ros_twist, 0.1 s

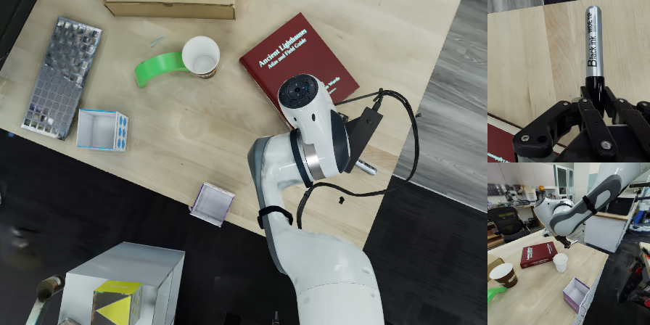R 666 115 61, -13 -43 -89, -94 33 -2, 22. Camera 552 320 1026, 4 1 -100, 21 -98 0

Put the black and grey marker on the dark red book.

twist: {linear: {x: 0.001, y: -0.002, z: -0.034}, angular: {x: 0.04, y: 0.02, z: 0.01}}
gripper: {position: 0.000}
